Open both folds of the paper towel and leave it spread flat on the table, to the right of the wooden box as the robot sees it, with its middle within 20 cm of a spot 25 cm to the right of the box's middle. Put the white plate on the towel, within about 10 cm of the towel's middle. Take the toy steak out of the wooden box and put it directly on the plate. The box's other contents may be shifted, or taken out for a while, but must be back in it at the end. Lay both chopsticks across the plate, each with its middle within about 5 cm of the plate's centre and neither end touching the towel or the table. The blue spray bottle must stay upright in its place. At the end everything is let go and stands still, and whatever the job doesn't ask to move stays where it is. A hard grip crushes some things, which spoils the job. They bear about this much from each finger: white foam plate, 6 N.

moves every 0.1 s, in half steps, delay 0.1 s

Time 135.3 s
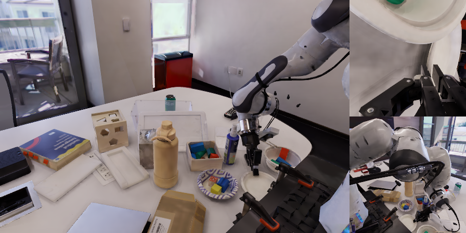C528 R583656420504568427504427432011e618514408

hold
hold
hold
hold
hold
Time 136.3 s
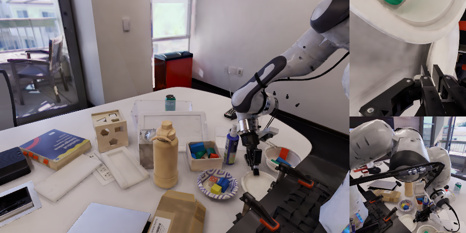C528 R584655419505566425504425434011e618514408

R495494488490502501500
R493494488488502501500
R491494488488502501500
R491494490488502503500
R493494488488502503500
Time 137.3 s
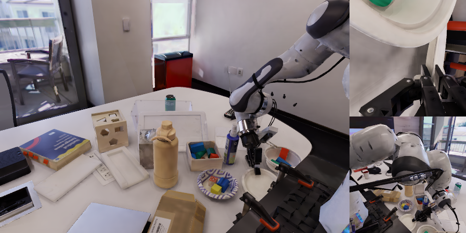C528 R584653417506558419502419442011e617518409

R495500484494500504500
R495500484494500504500
R495500486
R498502494
hold
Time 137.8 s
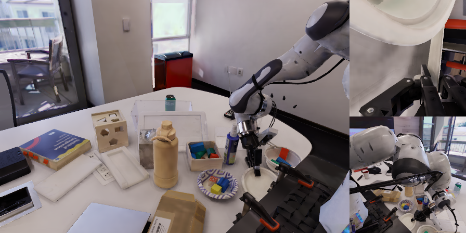C528 R583653415505555417503417445011e617519409

R502498508
R503498510
R503498510
R502498508
R502498506
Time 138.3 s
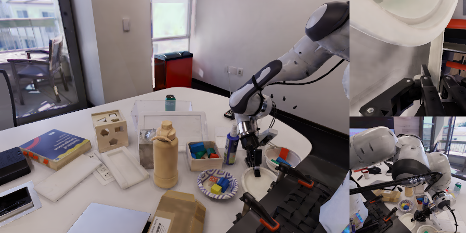C528 R583653415504555417504417445011e617520409

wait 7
R500498498
R500496498
R500492498
R500490498
R498486498
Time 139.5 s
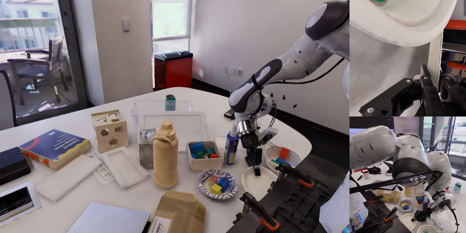C528 R583653416505556417504417444011e616519409

R498482498
R498480496
R498478496
R498478496
R498478496
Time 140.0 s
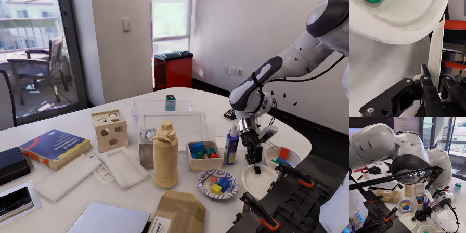C528 R583650416505557418504418444011e616517409

R498480496
R498484494
R496486494
R496490492
R496492492
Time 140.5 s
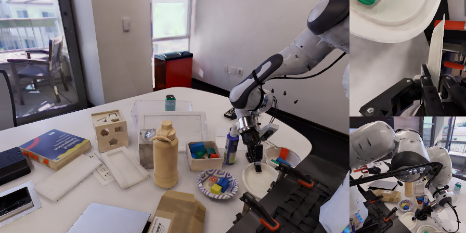C528 R584649417505557418503418443011e616515409

R496492494
R496492494
R496492496
R498492496
R500494498
R502496498
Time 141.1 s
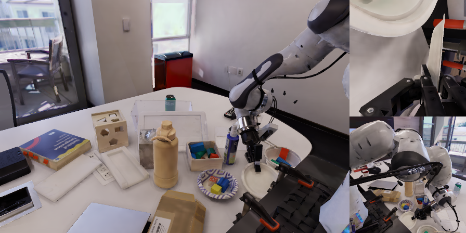C528 R583648416505557418504418444011e617515409

R504498498
hold
hold
hold
hold
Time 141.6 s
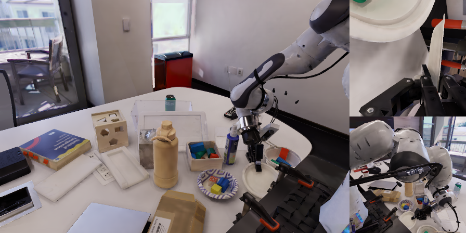C528 R583647416504556417504417444011e618514408

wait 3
R500500504500502498500
R500500506
R501498510
R501494514502504498500
R503488522502506498500
R504484530502508498500
R506476536504510500500
R508470542504512500500
R513462545504514500500
R519456549504516500500
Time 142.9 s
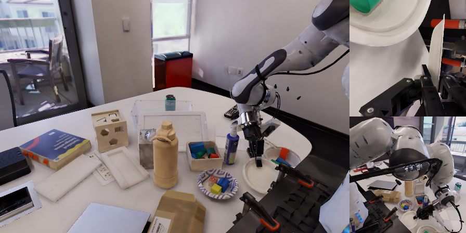C528 R585644420502558419502418442011e619512408

R527452555504522500500
R533448558504526500500
R540448566504534500500
R542448574502540500500
R543454586502550500500
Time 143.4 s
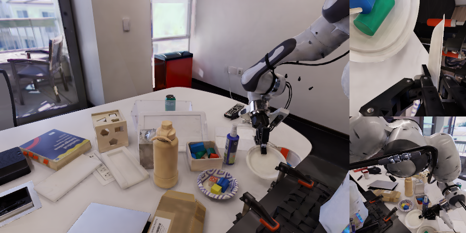C528 R592634431490561421492420440011e624507405

R544460598502556500500
R540470610502564500500
R537478620502568500500
R523496629502572500500
R512512638502574500500
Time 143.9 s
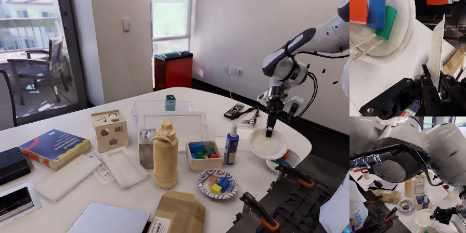C528 R599626447465563430471422444011e632507403

R492530639502574498500e509570512
R480544641504576496500e501566512
R462556638506574492500
R449560633505572490500
R437564624503568488500
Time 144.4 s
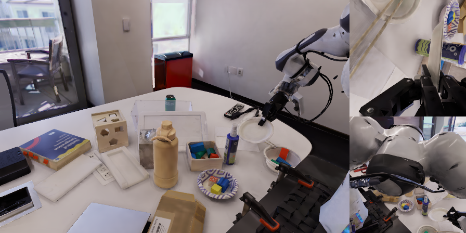C528 R597627470439565455448424461011e635513403

R428564616503566488500
R426566602501560490500
R427566588502554492500
R438562570500546494500
R447558559500540494500
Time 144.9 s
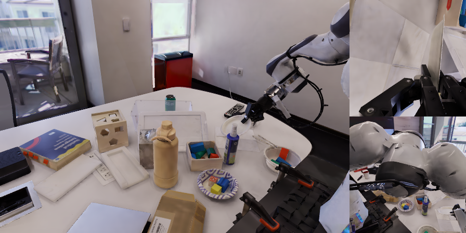C528 R584636489431570481432429481011e631517405

R463550546500532496500
R474544538500524496500
R484536529500518498500
R491530523500514498500
R497526520500512498500
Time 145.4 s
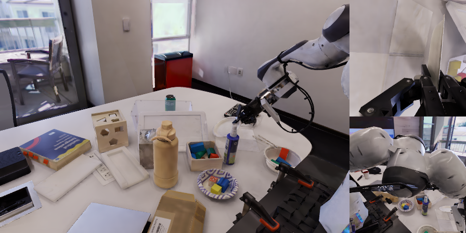C528 R577641495431571491429430491011e628521406

R501522516500508498500
R503522514500508500500
R503520514500506500500
R503520514500506500500
R503520512
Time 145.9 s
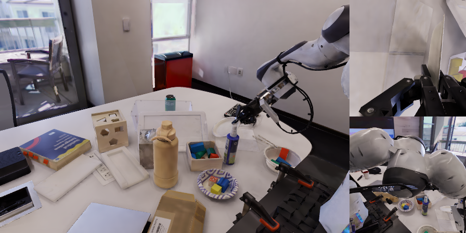C528 R576642496430571492429430493011e627521407

R501516510
R500510508
R500504506
hold
hold
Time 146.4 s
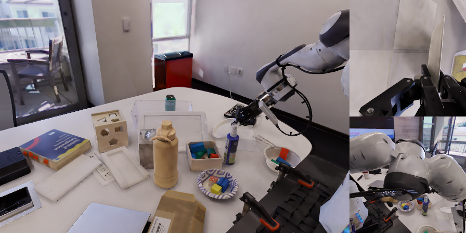C528 R576644498430571494429430494011e627524407

R502498496
R504498494
R502498494
R502498494
R500498494
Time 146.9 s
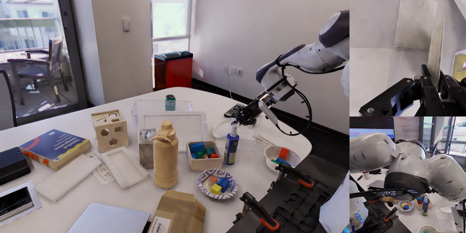C528 R577644498430572494429430494011e627524407

R500496494
R500496494
R500500494
R502502494
R502508494
R502514494
R502520494
R502526494
R502528496
R504528500
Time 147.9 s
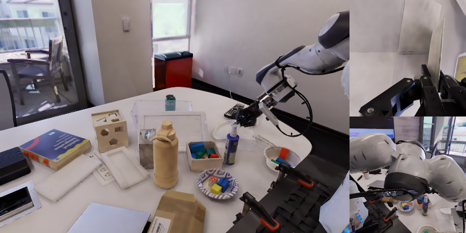C528 R577647497431572493428431495011e627525407

R504522506
R504518508
R503512510
R500510508
R498508508504498502512
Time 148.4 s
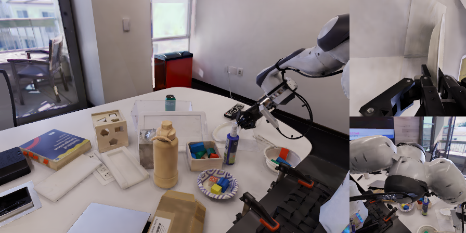C528 R578649496431572493428431496011e627527407

R498508506504498502512
R498508506504498502509
R500508506
R500506504
hold
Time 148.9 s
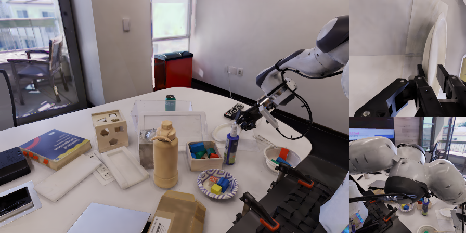C528 R578650497431572494428431495024e626528407

hold
R498496500
R498496500
R498496498
hold
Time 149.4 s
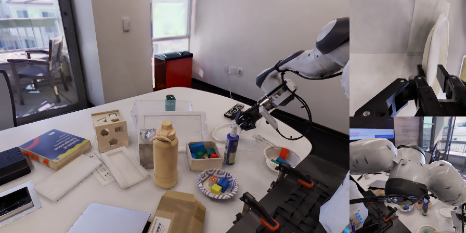C528 R578650498431572494429430494024e626529407

R502500498
R504502498
R508508498498500498500
R512512499
R516518499500500494500
R520524499500500492500
R524526499500500492500
R526526503499500490500
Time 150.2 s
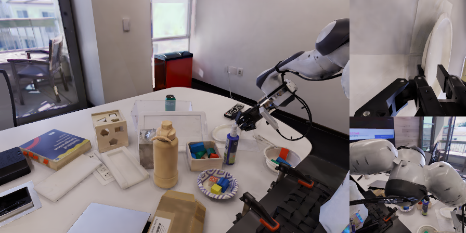C528 R579652497431572494428431494024e626530407

R530524504501500488500
R530520504501500486500
R532518504501500484500
R532514506501500482500
R537512508501502478500
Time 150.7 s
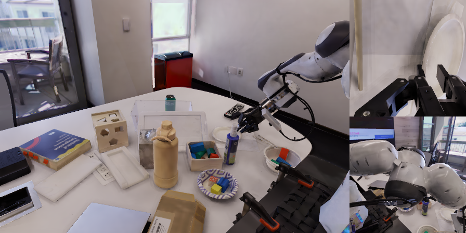C528 R584655497434575494425434493024e626531407

R539510508501502474500
R540504506500502472500
R538500506500502472500
R532496502499504474500
R528496498499504478500
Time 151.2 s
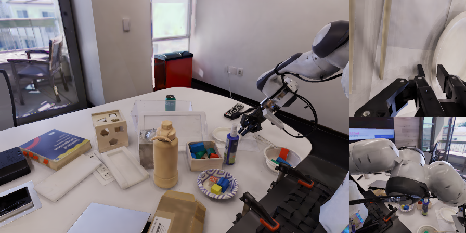C528 R589656499442582495419442491024e625530408

R522496493497504482500
R517496489497504486500
R513496487497504488500
R511496487497504490500
R511496487497504490500
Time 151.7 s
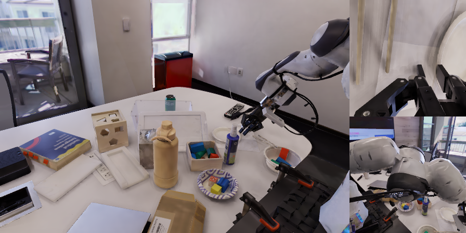C528 R590656500445584495417445491024e623528408

R511494489497504490500
R507494488498504492500
R501496486496502496500
R497500486
R497504490
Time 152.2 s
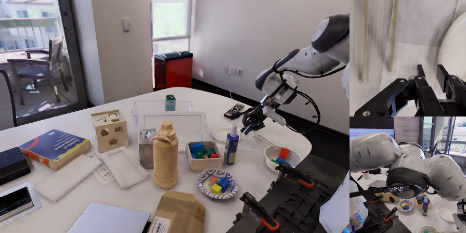C528 R592655499449586495415448493024e623525408

R498506496
R498506502
R498502504
R498502506
R498502506
R498502506
R498502506
R498502506
R498502506
R498502506
R498502504
R498504504
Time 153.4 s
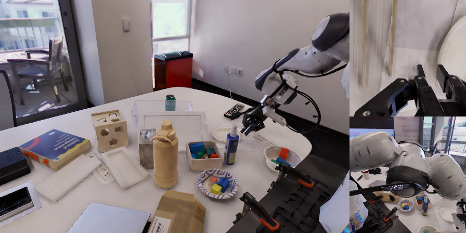C528 R592655498449586495415449493024e623525408

R498504502
R498504500
hold
hold
hold
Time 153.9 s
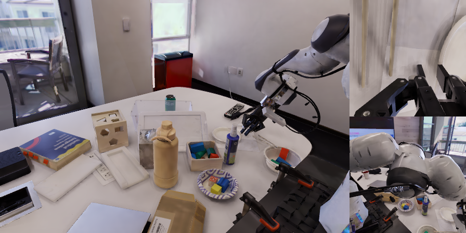C528 R592656498449586495415448494024e623525408

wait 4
R502490498
R502482498
R498462496500502498500
R494442492500506496500
R473412481500522492540
R452392471499536486540
R421376448499556478540
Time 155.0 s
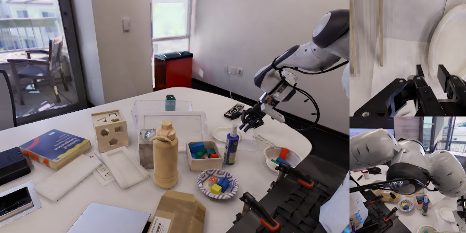C528 R589650501449586499414449497031e621520408

R402368425496572472540
R388374400490586467540
R387382380486594461532
R405400371484598459523
R444420395488578467514
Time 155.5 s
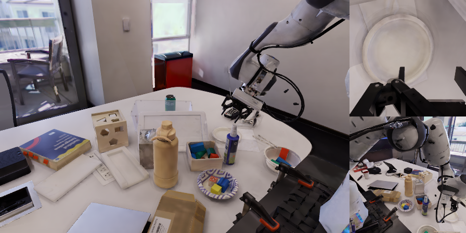C528 R566632494465593514416463538075e604494403

R455430404490578470505
R484444427493564478500
R481460417491572476500
R490472430493556484500
R469480410489566483500
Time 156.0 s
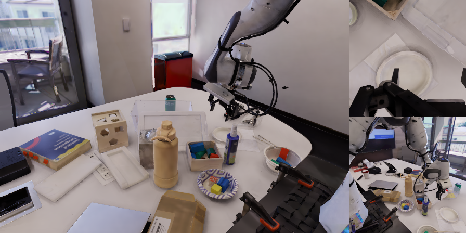C528 R552624481489598517435480573085e574480390

R480482425491550486500
R476500401487558487500
R471518379483566485500
R477536367481566487500
R479546367483562487500
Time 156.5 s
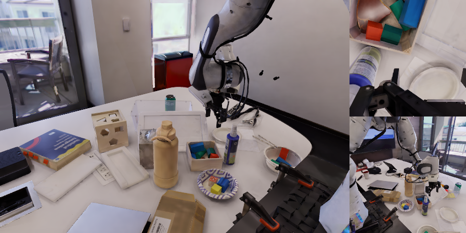C528 R543625464503599510463492593085e557479378

R490542396489550491500
R502532424492540492500
R512516457496526496500
R515502481498518498500
R516494493500512500500
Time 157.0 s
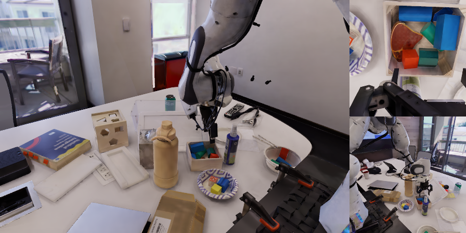C528 R538632448511599501486500599085e548482371

R514490495500508502500
R510490493500506502500
R508492492498506502500
R505492490
R504492492
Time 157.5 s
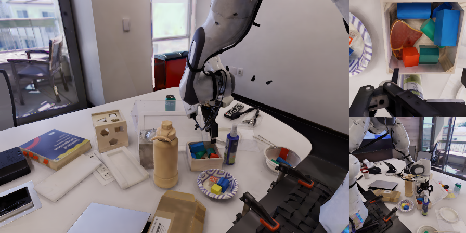C528 R540632448511599501490500599085e548482371

R502492492
R500492494
R500492496
R500494498
hold
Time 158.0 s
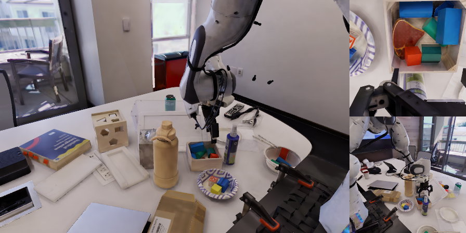C528 R540632447511599500491501600085e548481371

hold
hold
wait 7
R500510502
R502518504
R504538504
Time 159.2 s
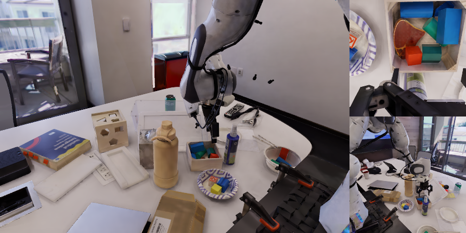C528 R540631447510599500491501600085e548481371

R506558506502498500500
R507576510
R505588518
R501588522
R497584524504498502500
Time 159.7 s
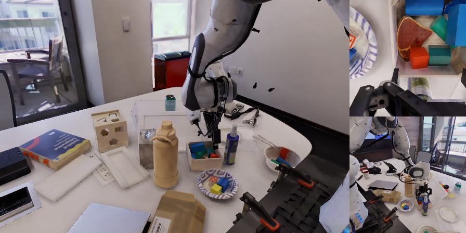C528 R542639445511599499490502599085e547485374

R493576524
R491570523
R491562523
R491558521
R491550519
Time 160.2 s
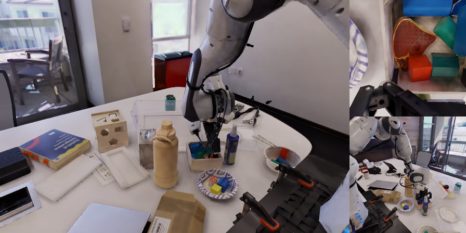C528 R543650446511599499489502599085e545493379

R491542517
R491532515
R491524515
R493520514
R493518514
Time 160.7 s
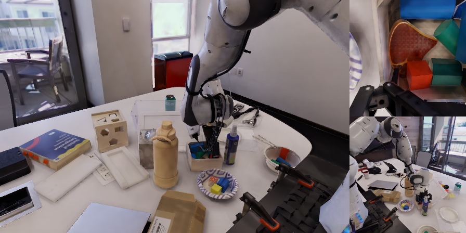C528 R543653447511599499489502599085e545497380

R497516512
R498512508
R498508504
hold
hold
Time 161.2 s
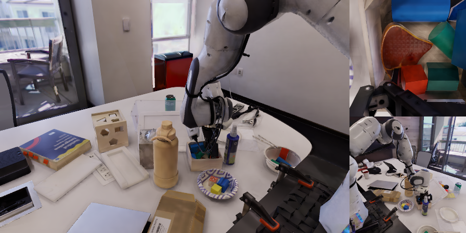C528 R542656448510599501489500599085e545499381

R500496498
R500496498
R500496498
R500496498
R500496498
R500496498
R500496498
R500496498
R500496498500500500466
R500496498500500500466
R500496498500500500468
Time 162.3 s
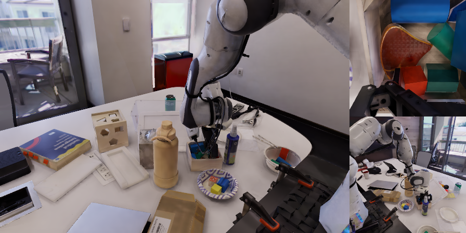C528 R542656449510599501489500599077e545499381

R500496496500500498478
R502498496500500498483
R502498496500500498483
R502498496500500498483
R504498496
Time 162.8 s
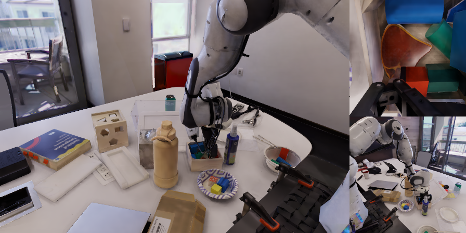C528 R542656449510599501489500599068e545499381

R504498496
R504498496
R504498498
R502494498
R502488500
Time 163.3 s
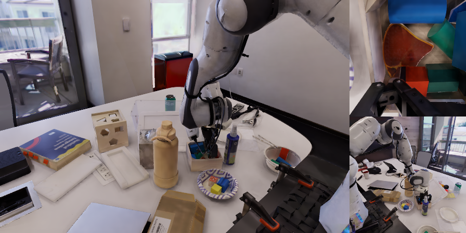C528 R542656448511599501488500599068e544499380

R500472498
R498458496
R493436490
R489418487
R487410483
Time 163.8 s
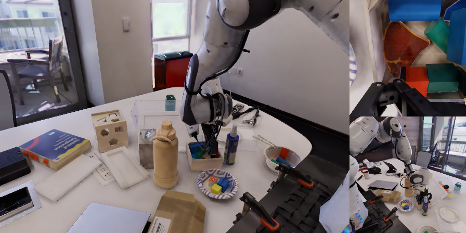C528 R541650449511599502488499599068e544495378

R487406481
R491422480
R495438482
R499464488
R504482494
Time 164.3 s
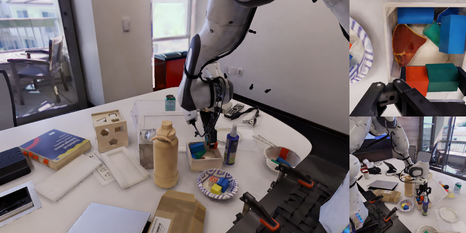C528 R539637446510599502488499599068e545485372

R504492498
R504496502
R502496502
R500496504
R498496502
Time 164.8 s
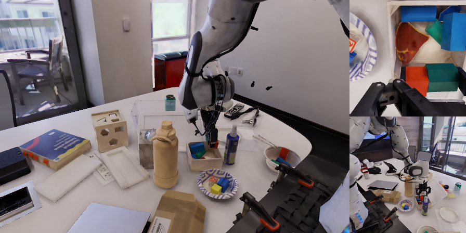C528 R539635445511599501489500599068e546483371

R498496502
hold
hold
hold
hold
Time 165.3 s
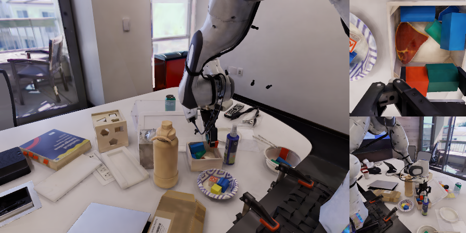C528 R539635446511599501489500599068e546482370

hold
R499500490
R499496478498500502490
R501490448498500504490
R502484420498500506490
R522482399500500508490
R542482387503500512490
R582490393503500514490
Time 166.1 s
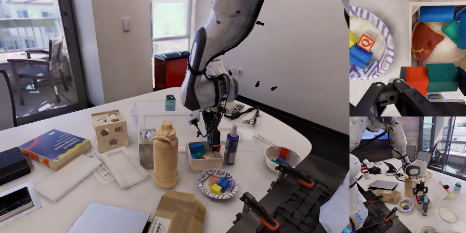C528 R541634436510600499490502599068e549478369

R615494403503498514490
R632506424503496514490
R635514440503496512490
R610536460503498510490
R583556473502498508490
